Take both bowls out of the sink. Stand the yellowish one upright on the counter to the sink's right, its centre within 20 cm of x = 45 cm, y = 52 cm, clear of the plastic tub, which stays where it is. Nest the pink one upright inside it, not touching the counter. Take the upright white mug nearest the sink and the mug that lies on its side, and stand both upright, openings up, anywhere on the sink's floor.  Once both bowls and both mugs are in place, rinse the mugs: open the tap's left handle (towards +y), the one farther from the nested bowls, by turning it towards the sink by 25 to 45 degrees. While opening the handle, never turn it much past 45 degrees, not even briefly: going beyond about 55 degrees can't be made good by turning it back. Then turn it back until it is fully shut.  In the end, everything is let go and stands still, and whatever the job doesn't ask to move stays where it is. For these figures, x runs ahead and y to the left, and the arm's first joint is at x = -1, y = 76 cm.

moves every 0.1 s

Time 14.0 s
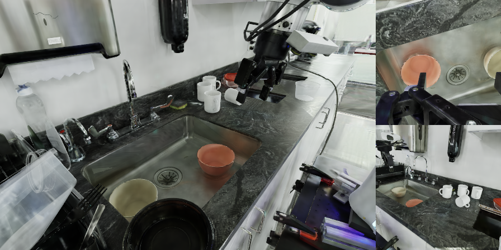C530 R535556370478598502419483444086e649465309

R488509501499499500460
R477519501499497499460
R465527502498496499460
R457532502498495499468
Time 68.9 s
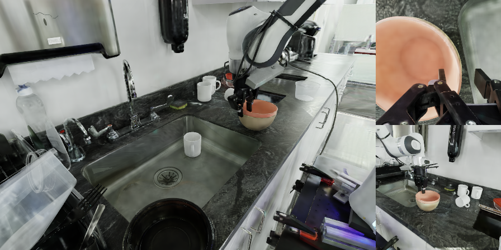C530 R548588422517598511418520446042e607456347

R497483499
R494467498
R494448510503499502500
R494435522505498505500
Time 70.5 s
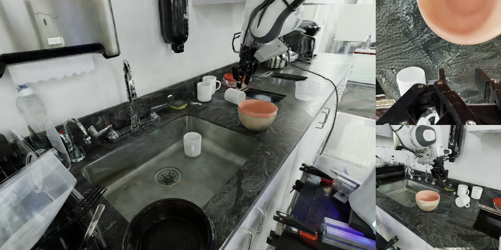C530 R551571455496597524418511444042e611456349

R501514549507499505500
R500515551507498505500
R501515556508498506500
R501513548507499504500
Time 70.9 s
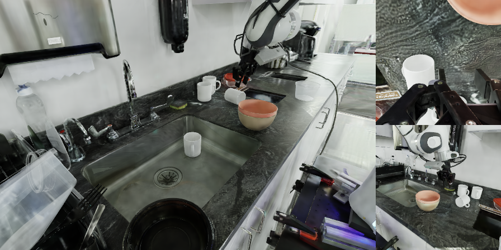C530 R552574466490595528418508443042e606458355

R502515550507499504500
R502515552507498505500
R502515555507498506500
R502514549507498504500
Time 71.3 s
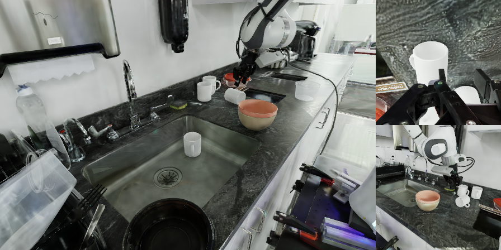C530 R554577477484593532418505442042e601461361

R501514545507499503500
R499513540506499503500
R498512536506499503500
R499510534505499503500
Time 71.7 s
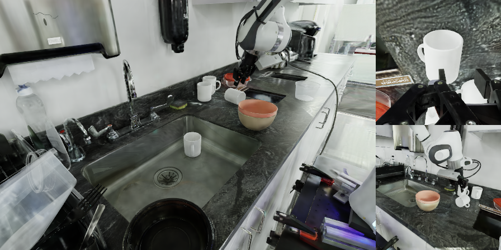C530 R554579485480592534419504442042e598464367

R500509530505500502500
R500508527505500502500
R499507524505500501500
R499507522504500501500
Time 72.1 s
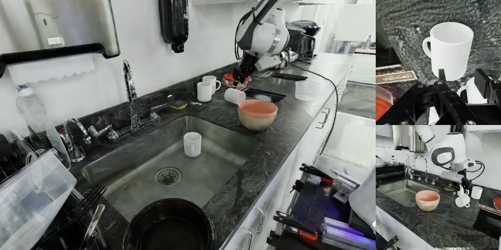C530 R555581490478591536419504441042e597466371

R499507521504500501500
R500507522504500501500
R500507519504500501500
R500506516504501501500
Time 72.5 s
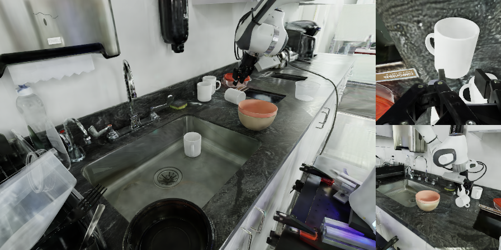C530 R555581493477590536420503441042e597467373

R500506514504501500500
R499505512503501500500
R499505511503501500500
R499504511503501500500
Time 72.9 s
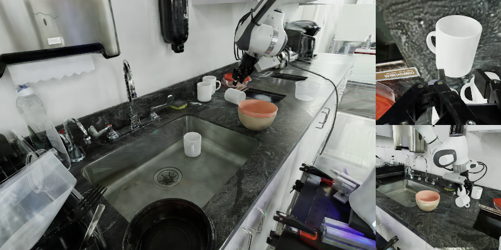C530 R555581494477590538419504441042e596467374

R500504509
R500504507
R500502504
hold
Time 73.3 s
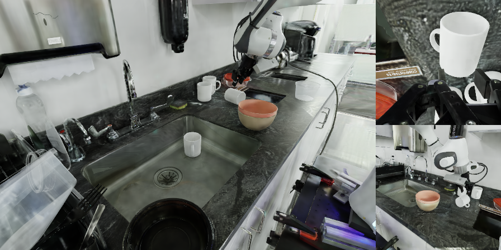C530 R555583496477589539419505442042e596469375

hold
R500498499
R500498498
R500499498
R500499498
R500499498
R500499498
R500499498
R500499498
R499512497500499500540
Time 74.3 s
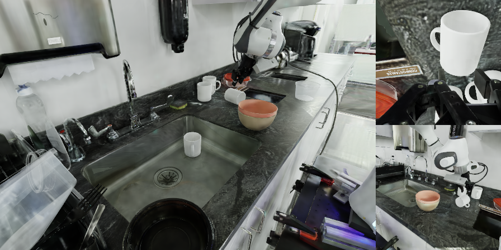C530 R554583496477589539419505442043e596469376

R498524496500499500540
R499525496500499500540
R500531498500499499533
R501531500500499499525
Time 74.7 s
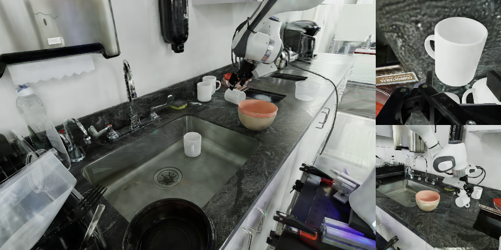C530 R553589495476589539419504441075e595470378

R501529500501499499516
R500526501501499499507
R501520502
R501517502
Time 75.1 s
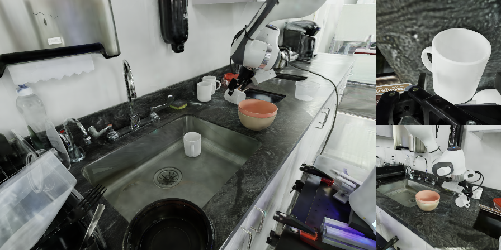C530 R553595494476589538420504441087e594473381

R501514503
R501513503
R501513504
R501514504
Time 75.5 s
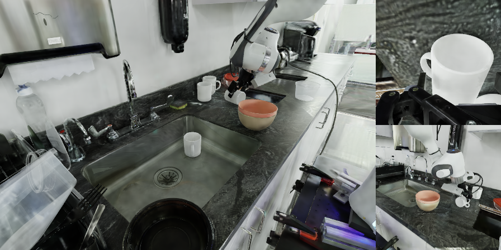C530 R553598494476589538420504441087e594474383

R500513504
R500511504
R500508505
R500505505
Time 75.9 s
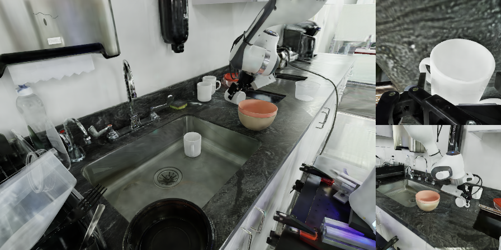C530 R553600494477589538420504441087e594475384

R500504505
R500503505
R500504505
R500504505
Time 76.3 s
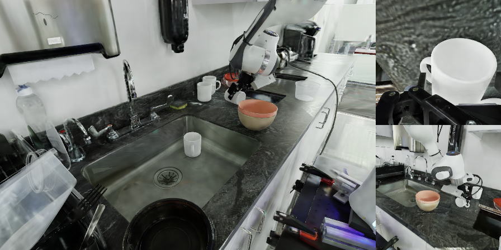C530 R553600494477589539420505440087e594475384

R500503504
R500502502
hold
hold
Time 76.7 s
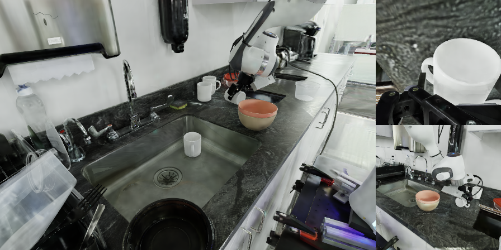C530 R553601495477589539420505440087e593476385

hold
hold
R500499499500500500460
R500499499500500500460
R500499499500500500460
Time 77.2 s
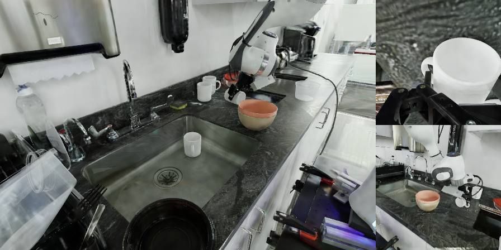C530 R553601495477589539420505440072e593476385

R500499499500500500460
R500499499500500500460
R500499499500500500460
R500499499500500500460
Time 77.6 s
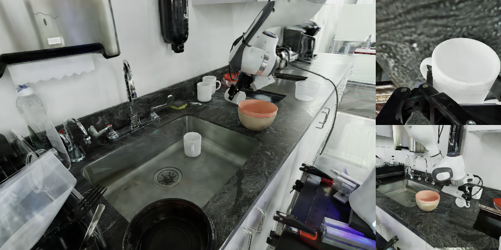C530 R553601495477589539420505440070e593476384

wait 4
R497484495
R493468491
R484449481
R477435469
R482448468
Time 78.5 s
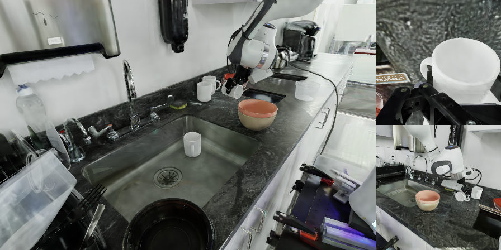C530 R547590494476588541421507440070e593472379

R492466472497502500490
R503485480496502500490
R510497488496502499490
R510501492496502498490
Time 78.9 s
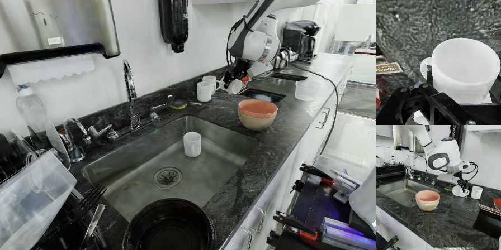C530 R545584489475588541420505440070e594468372

R507500494497502498490
R504497495
R500496496
R498496496
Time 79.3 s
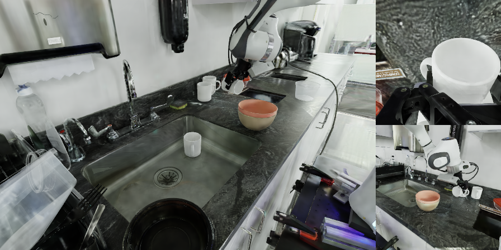C530 R547584488477589539420505441070e594467372

R499497498
hold
hold
hold
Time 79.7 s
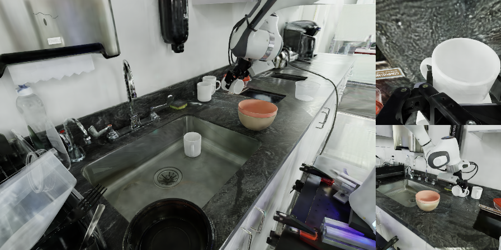C530 R547583487477589539419505441070e594467371

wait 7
R491502489496502501490
R482503477492505502490
R474504466488508502490
R478500471491507502490
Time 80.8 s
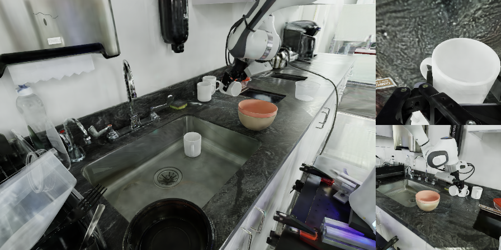C530 R542585482478592533417500444070e593466370

R478499469490508502490
R479499466489509502490
R478500461487510502490
R483499470490508502490
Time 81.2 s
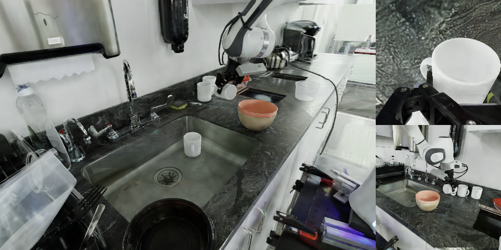C530 R535586472478594525413493452070e592465367

R481499468490508502490
R481500466489509502490
R477500461487510502490
R481499469490507502490
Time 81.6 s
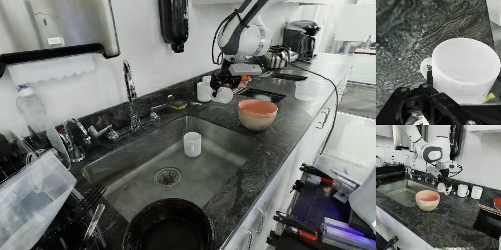C530 R529587463479596516409487460070e591465364

R479498468490507502490
R477499467489509503490
R472500461487510503490
R476499469489508503490
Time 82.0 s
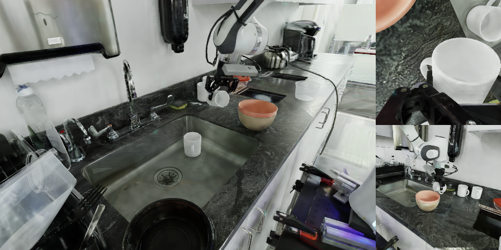C530 R524588453480598508407483469070e591464363

R472498467489508504490
R470498466487510505490
R466499461486511505490
R471498470489509505490
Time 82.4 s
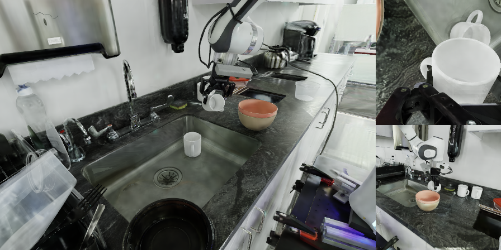C530 R518589444479598499405479478070e590464361

R470498469488509505490
R469498466487510505490
R465499462485511505490
R470498470488508504490
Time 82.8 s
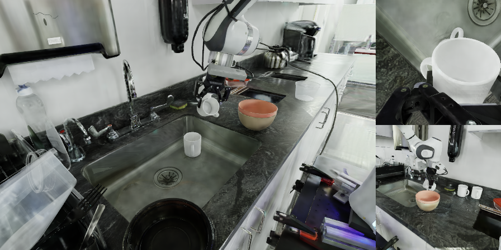C530 R511589434476597491404475489070e589464360

R468499469488508504490
R467500467487510504490
R463501463485511505490
R469502471488509504490
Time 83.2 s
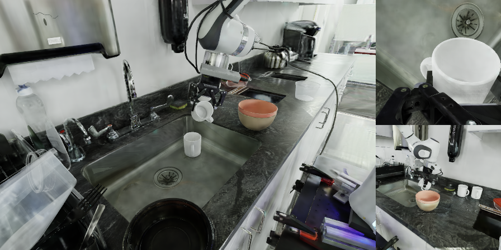C530 R505589424473595482404472499070e588464359

R468503470488509504490
R466504469487510504490
R462504464485511504490
R468504472488509503490
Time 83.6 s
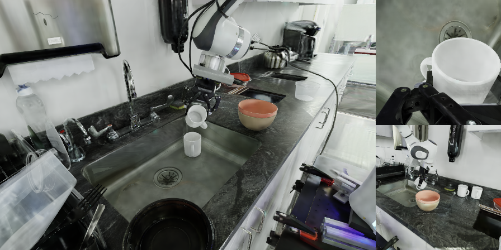C530 R498589414469592475405471510070e587464359

R467504471487509503490
R465504469486510504490
R461504464484512504490
R467503472487509504490
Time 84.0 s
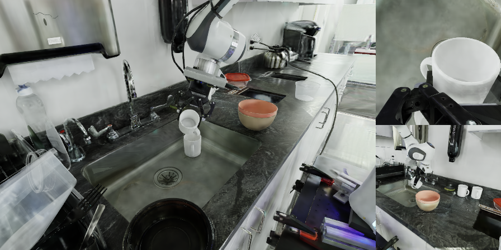C530 R491590405466588467407471521070e585465359

R466503470487509504490
R465503468486510504490
R462503463484512504490
R468503472487510503490
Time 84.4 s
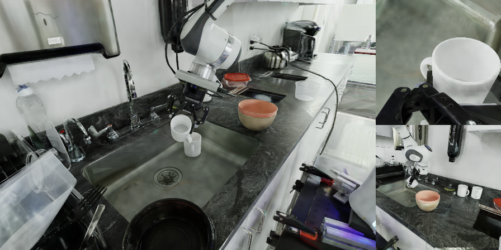C530 R485591396461583461409472531070e582466359

R467504470487510503490
R465503469486511503490
R461503464484512504490
R467503472487510503490
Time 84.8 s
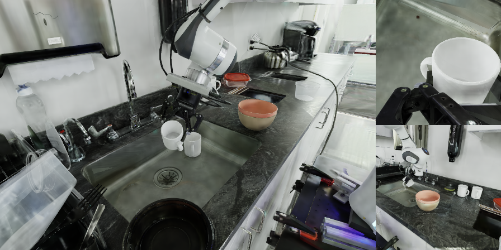C530 R478591386456578455413474541070e580467358

R466504471487510503490
R465505470486511503490
R462506466484512504490
R461512464482514504490
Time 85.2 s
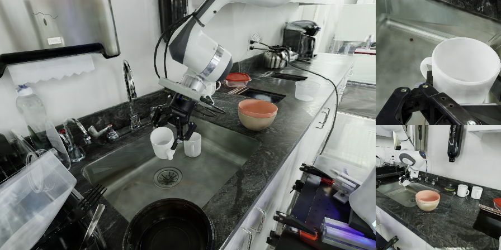C530 R471592376451571450417478551070e577469359

R461518464481515504490
R466519472483514503490
R471529480484514503490
R474537487483514504490
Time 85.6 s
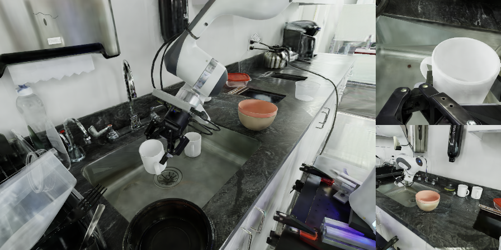C530 R464597366444562445424487563070e572473360

R478536492485513504490
R482543497486512504490
R484545501486511505490
R485547504486512506490
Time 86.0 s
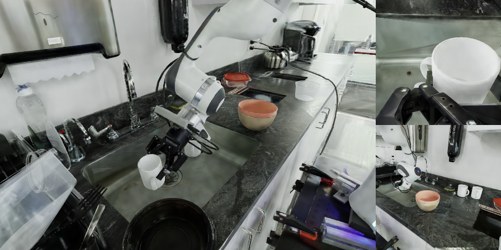C530 R462609364438555444430495572070e566481365

R486548505488510506490
R487545505491508505490
R487539505493506505490
R486532504494506505490
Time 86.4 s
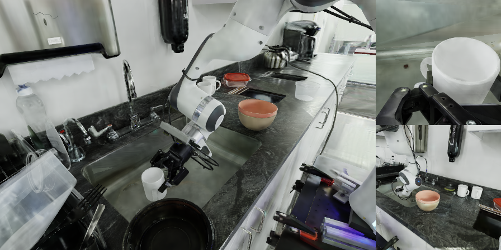C530 R463623364435550443434500575070e561490371

R486520503496505505490
R487516503497505504490
R488513502497504504490
R489513502498504504490
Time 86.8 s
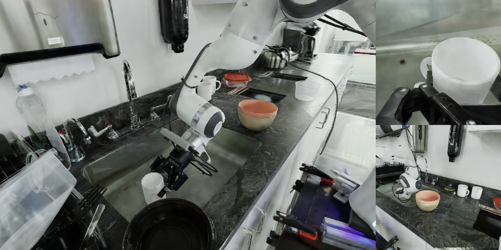C530 R462627364434549443435501576070e558495373

R490513502498504504490
R491513502498504504490
R491513502498504504490
R491513502498504504490
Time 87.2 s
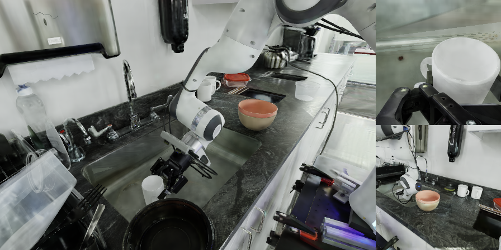C530 R461630364434549443435500576070e557497374

R491512502498504504490
R491509502498504503490
R491506502498504503490
R491504502498504503490
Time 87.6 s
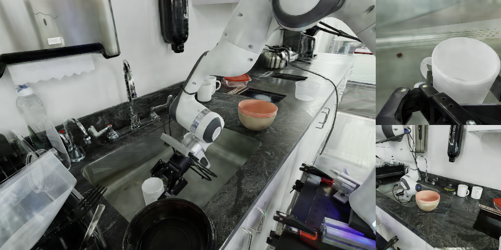C530 R461632364434549443435500576070e557499374

R492503502498504503490
R492503501498504503490
R494503501498503503490
R496503501499502502490
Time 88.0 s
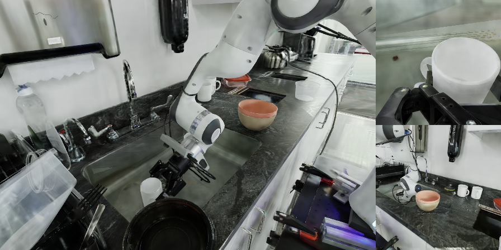C530 R459633365431546444437500577070e556500375

R498501501
hold
hold
hold
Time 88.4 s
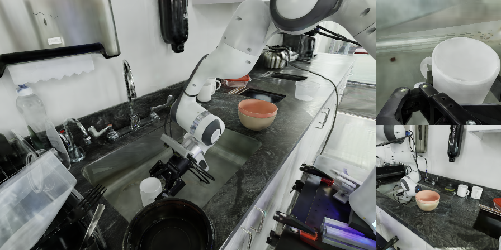C530 R459633365430545444437500578070e557501376

hold
R501501500500500500517
R501501500500500500517
R501501500500500500517
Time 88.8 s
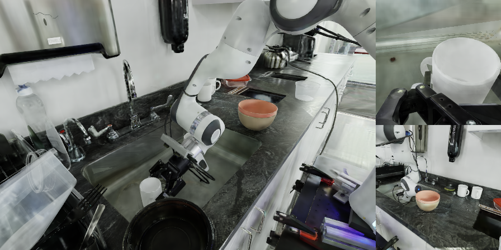C530 R459633365430545444437500578079e557501376

R501501500500500500511
hold
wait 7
R511492508
R521485516501500499500
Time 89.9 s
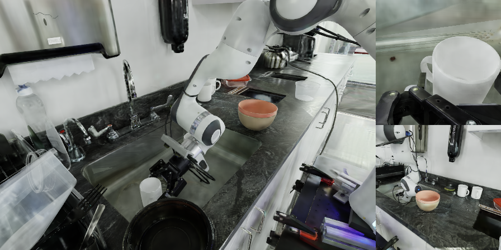C530 R459633366430545445438500578086e557500376

R525482518
R528468518507497494500
R528455514513494489500
R522447507519492484500
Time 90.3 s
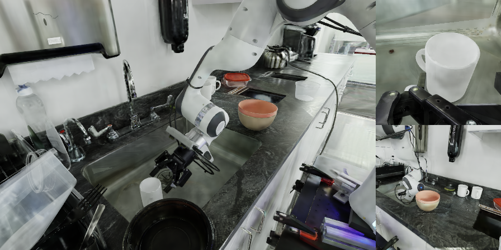C530 R464628373432550447437496577086e561494375

R517444502522493480500
R513445497524493479500
R512448495525494478500
R512452497525495479500
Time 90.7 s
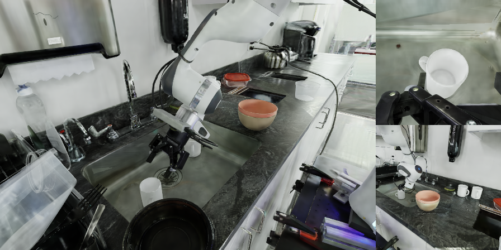C530 R464613372446571455429491570086e565480363

R512453501525496480500
R510454504526497482500
R508454507526498483500
R502454509528499486500
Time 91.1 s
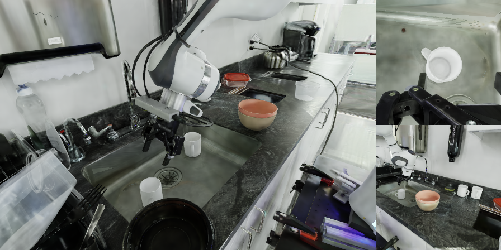C530 R465601373463589471423488562086e570472351

R498455510528500489500
R491457512529501494500
R485459513530501498500
R479464515529502503500
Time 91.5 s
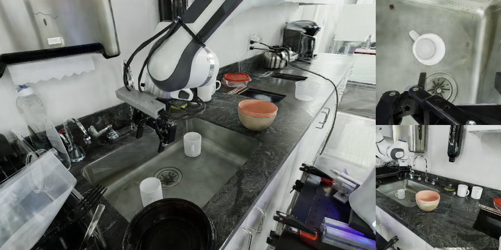C530 R461591376471596497420478556086e572469343

R473468516529502507500
R468473517527502512500
R464478518526502515500
R460485518524502518500
